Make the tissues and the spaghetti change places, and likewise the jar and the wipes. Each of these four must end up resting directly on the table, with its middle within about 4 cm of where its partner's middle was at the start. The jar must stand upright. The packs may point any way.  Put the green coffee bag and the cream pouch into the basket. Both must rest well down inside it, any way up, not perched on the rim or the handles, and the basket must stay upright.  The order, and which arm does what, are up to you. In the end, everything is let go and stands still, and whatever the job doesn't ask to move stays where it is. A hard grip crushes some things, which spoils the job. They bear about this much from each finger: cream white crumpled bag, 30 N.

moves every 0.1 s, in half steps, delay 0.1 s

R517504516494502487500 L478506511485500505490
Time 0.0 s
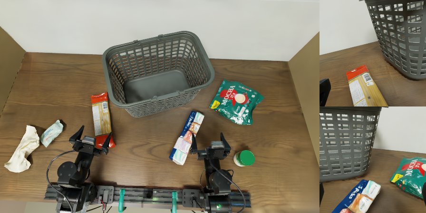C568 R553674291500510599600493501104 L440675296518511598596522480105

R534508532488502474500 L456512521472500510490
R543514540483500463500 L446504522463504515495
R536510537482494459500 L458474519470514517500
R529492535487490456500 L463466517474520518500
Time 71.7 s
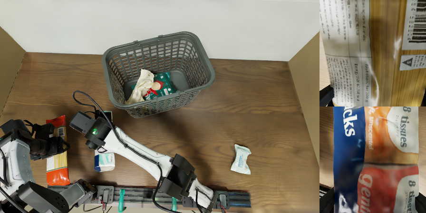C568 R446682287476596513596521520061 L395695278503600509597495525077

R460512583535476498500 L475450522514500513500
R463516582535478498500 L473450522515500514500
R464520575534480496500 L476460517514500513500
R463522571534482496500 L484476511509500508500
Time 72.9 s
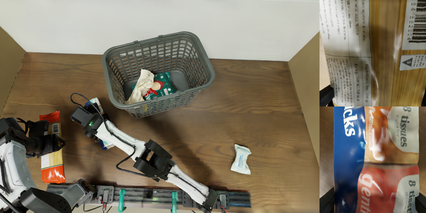C568 R432707312478591536588502548061 L392689280497599515597499524077

R487502535515498502500
R488496531513500502500
R489490528512500505500
R491496528509502504500
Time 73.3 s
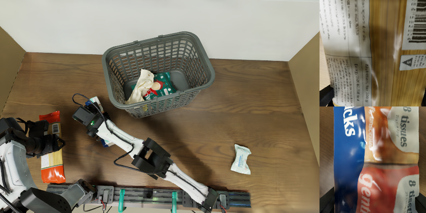C568 R431711314478590538587501549061 L391689280497599515597499524077

R495500526507502502500
R499504523506502500500
R492498523507502504500
R492500523507502502500
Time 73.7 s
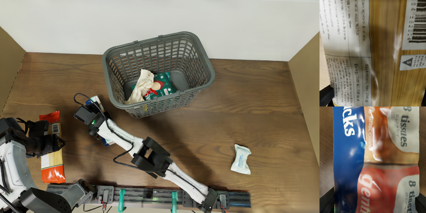C568 R431713316478589539587500550061 L391689280497599515597499524077

R495504520507502502500
R497502518506502500500
R498500515
R500500513
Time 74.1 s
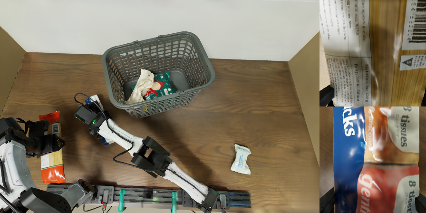C568 R431714317476589540587501550061 L391689280497599515597499524077

R500500513
R500500513
R500500513
R500500513
R501500510
R502500508
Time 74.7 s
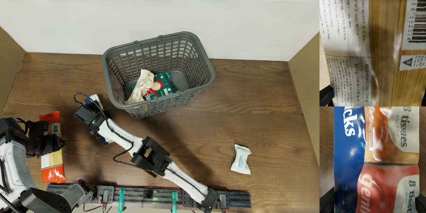C568 R430714318476588541587500549061 L391689280497599515597499524077

R503502503
R503500503
hold
R502502501500500500540 L501500502
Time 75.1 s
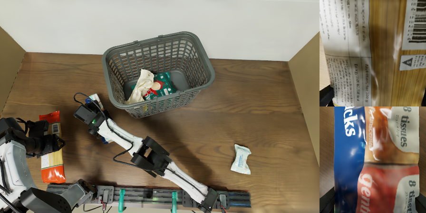C568 R430714319477588542587500549061 L391689280497599515597499524077

R502500499500500500540
R509476487498500501526
R512450471499500502505
R516426456
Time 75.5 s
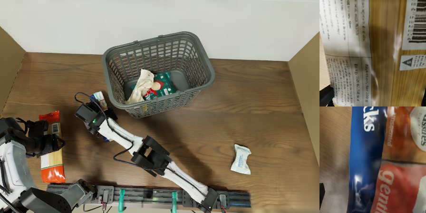C568 R432716319480589542588497548104 L391689280497599516597499524077

R514390450500498506500
R506358450503498512500
R496376459505498515500
R511402445504500513500 L518502499500504500500
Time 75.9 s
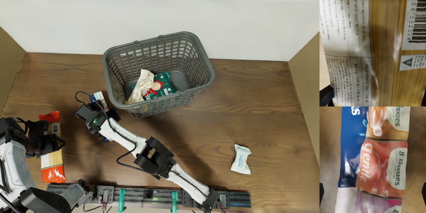C568 R437704316481589542588497548104 L391689280497599515597499524077

R531430428502500508500 L536504496498508501500
R540436422502502506500 L548508492498512501500
R543430425505502509500 L566510483496514501500
R548430428506504513500 L579518473494516500500
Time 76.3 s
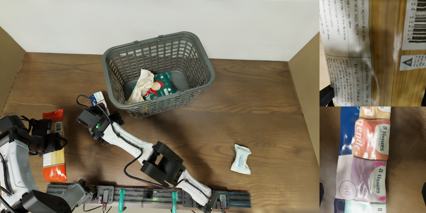C568 R445700308483589542588494547104 L396688282498599517598499518077

R553438430506504513500 L583520469492516500500
R558448433505506511500 L580520468492514500500
R562456434505506509500 L580520468492514502500
R562460436505506509500 L578522467492512502500
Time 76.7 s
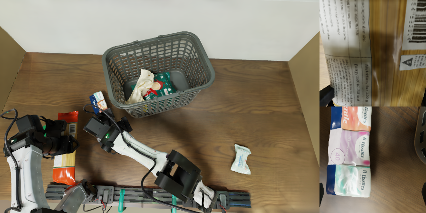C568 R456695300484588545590494543104 L410688280500599516600500505077

R567460443505506509500 L579524464490512503500
R568462449503506512500 L581530455487508500500
R569464453503506512500 L581534449484506496500
R574470460503506510500 L580534447482506497500
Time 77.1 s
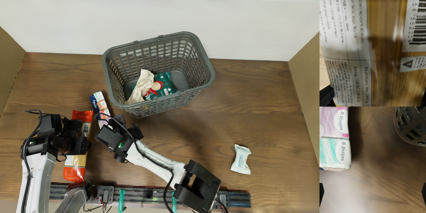C568 R469692293486587547591493540104 L424689279501599516600501492077

R578472467501508510500 L575530457488508501500
R579476471500508508500 L570526467490508503500
R584478480500510508500 L565528466491506505500
R584480482500508508500 L561530467493506506500
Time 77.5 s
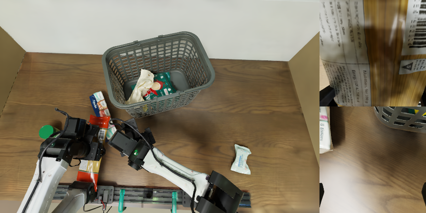C568 R482690290487587548593493537104 L439690275505599512598498480076

R585484483498508509500 L559532468492508507500
R586486481498506507500 L557534475493508506500
R585490477498504507500 L559536481494508508500
R581494472496500507500 L557536481496510507500
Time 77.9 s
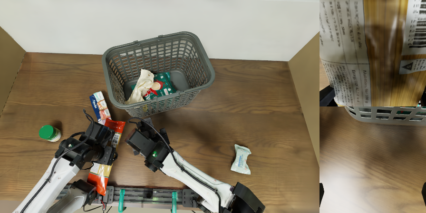C568 R495688291490586551595494530104 L450692273506599510596497471076

R580496468494500508500 L556536484496510507500
R580498466493498506500 L557534488498512507500
R575500463493498506500 L556534492498512509500
R573502464496496507500 L558530500500514506500
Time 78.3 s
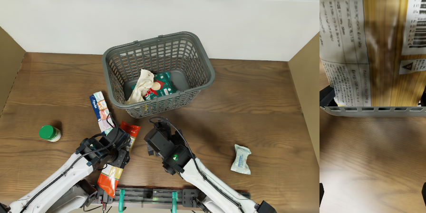C568 R512686289492586551597495524104 L463697270506600506591497460076

R573504464496496507500 L564522511504514505500
R572506462494496508500 L568516518507516502500
R570506463494496508500 L567514524506516500500
R568508463494494508500 L565514529507516502500
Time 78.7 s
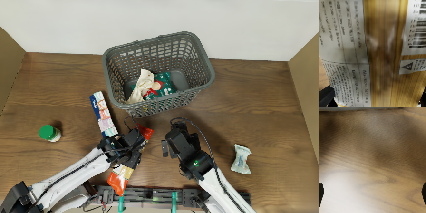C568 R527685287495586552598495518104 L475701271506600505587497451076

R564510462496492507500 L563514531505518503500
R560510464496490507500 L564512533506520500500
R558512464496490509500 L565512537506520500500
R555512467496488509500 L565510537506520500500
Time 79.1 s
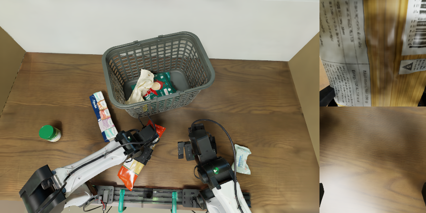C568 R544685284499586552599495510104 L487703277507600505583497445076

R551512466496486509500 L565508537506520500500
R549512467498484509500 L565506537506520500500
R543510469501482510500 L567506537506518500500
R541510469503480510500 L569506536506518500500
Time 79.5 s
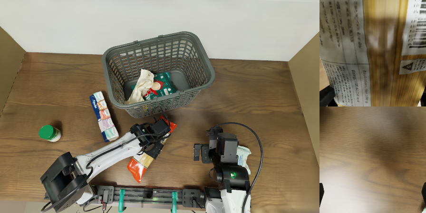C568 R557685280502587550600496504104 L496704283508600506579497439076

R537506470507480510500 L570506534506516500500
R534504473509480510500 L567504528506514500500
R526502476511478509500 L569504523507514502500
R523500479512478507500 L573502522505514503500
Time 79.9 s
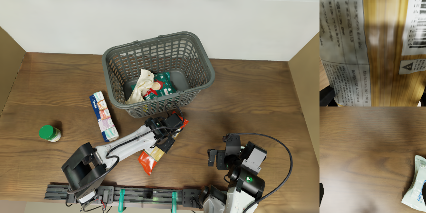C568 R572687273502588548600498499104 L511705290510599507575497434076

R515492487516478506500 L568504520507512502500
R499486502518478503500 L570504519506510500500
R484482515518478503500 L572506517507510502500
R478480519518482503500 L569506515507508502500
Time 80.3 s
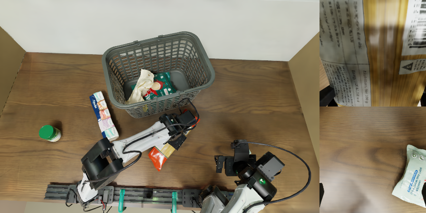C568 R577688270499588548600499503104 L524706293511599507572497430076

R480480516516488504500 L564518512507508502500
R482480516514492504500 L553524511507506502500
R482482516514492504500 L547528511507504502500
R485484513511494503500 L534524509506502505500
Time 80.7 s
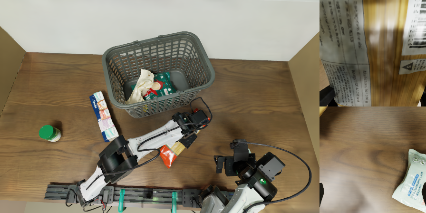C568 R576688270497587550600500506104 L535709295513599508569497428076

R486488510509494504500 L518522505506502505500
R491492505505498503500 L507522502505502503500
R495494504 L501522502507500502500
L499524502507500502500
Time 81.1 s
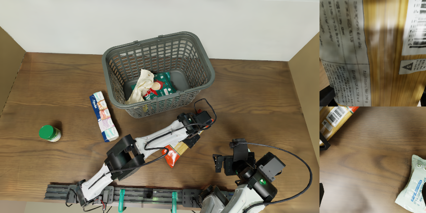C568 R574686272495585553600501508104 L538712296514599508569496427076

L491530496504500507500
L485538492503500510500
L483542492501500510500
L483544491501500510500
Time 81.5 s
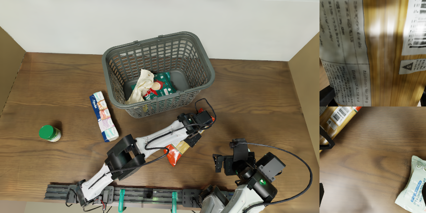C568 R574686272495584553600501508104 L539713297515598509569496427076

L483542491501500510500
L483540491501500510500
L480538489501500510500
L480536489501500510500
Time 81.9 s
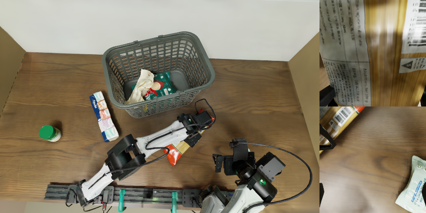C568 R574686272495584553600502508104 L539713297516598510569496427076

L480536489501500510500
L480534489501500512500
L481528491501500510500
L486520494500500508500
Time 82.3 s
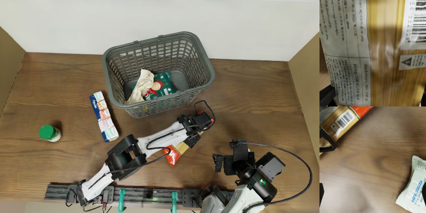C568 R574686272495584553600502508104 L538716296514599510569498427076

L489514499
L494506502
L496504501
L496502501
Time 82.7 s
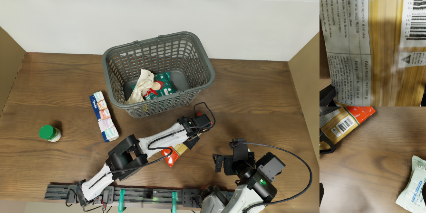C568 R574686272495585553600502508104 L537718296512599510569499427076

hold
hold
L500498500500500500529
L504496499499500498529
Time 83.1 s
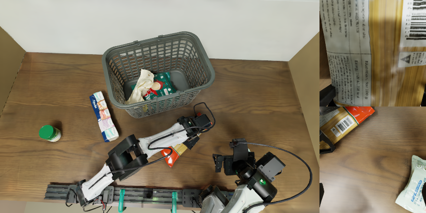C568 R574686272495585553600501507104 L537718296512599510569500427089

L501472496499500498516
L497446490
L495414491
L503378495504500491500
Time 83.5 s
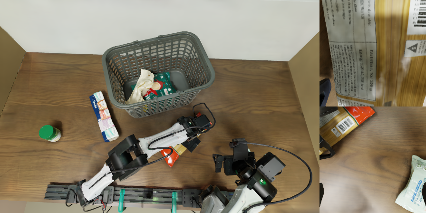C568 R574686272495585553600501507104 L533718294505600507569502427104

L519346507513502473500
L531360514518502468500
L526360511518502463500
L516406506514502475500
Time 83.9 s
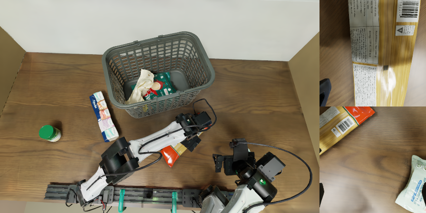C568 R574686272495585553600501507104 L534704294511599511569500428104

L506440498508502483500
L506462498504502491500
L503468497502502491500
L506464498502502491500
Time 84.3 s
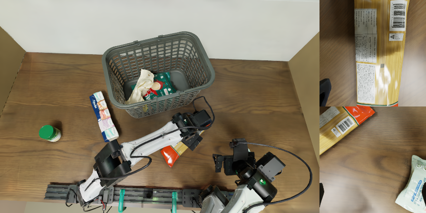C568 R574686272495585553600501507104 L535699295516598514569499428104

L505464496502502491500
L506466498502502491500
L505470496502502493500
L503484497
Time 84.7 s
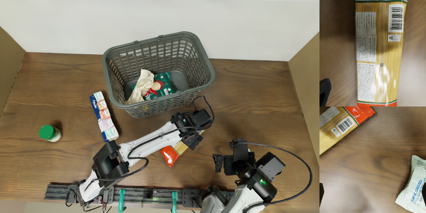C568 R574686272495585553600501507104 L535696295518597516569499428104

L503496497
hold
hold
hold
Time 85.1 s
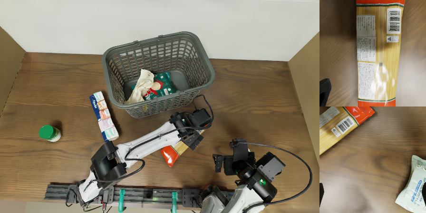C568 R574686272495585553600501507104 L535694295520597516569498427104

hold
hold
hold
hold
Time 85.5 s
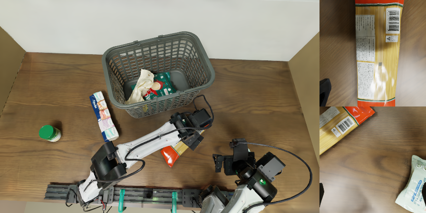C568 R574686272495585553600501507104 L535694295520597516568498427104

hold
hold
hold
hold
